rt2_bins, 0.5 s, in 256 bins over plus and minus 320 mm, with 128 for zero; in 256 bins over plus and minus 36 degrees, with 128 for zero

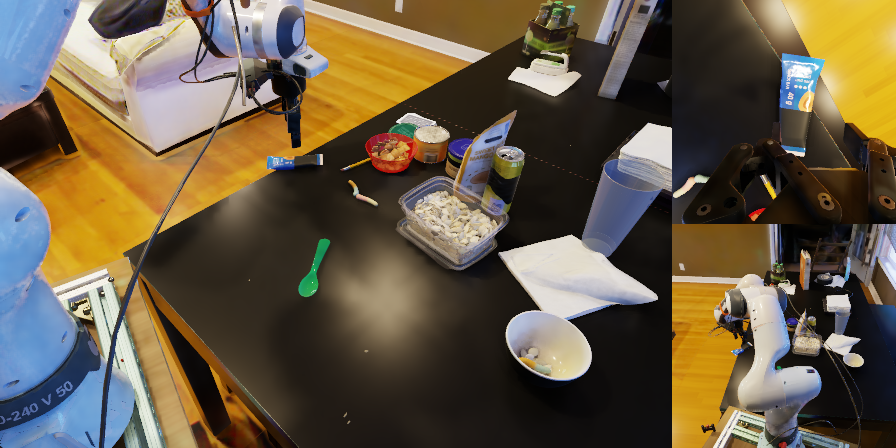R 542 459 73, 0 -1 -100, 35 94 -1, 66. Camera 149 -391 623, 38 64 -67, 85 -52 -1

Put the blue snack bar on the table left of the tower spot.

0 126 125 108 129 128 116 64
